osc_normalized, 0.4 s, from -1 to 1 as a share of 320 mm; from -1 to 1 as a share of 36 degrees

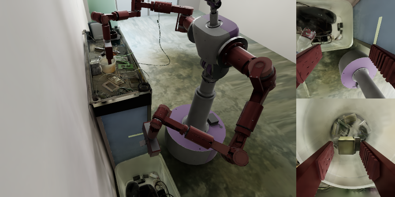R 674 -278 62, 6 0 -100, -3 -100 0, 38. L 574 319 -158, 4 -24 -97, -1 -97 24, 72. Base. Camera 728 801 697, -22 -69 -69, -95 30 0

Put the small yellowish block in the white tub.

[-0.036, -0.003, 0.204, 0.001, 0.003, -0.005, 0.22, 0.000, 0.000, 0.000, 0.000, 0.000, 0.000, -0.56, 0.000, 0.000, 0.000]
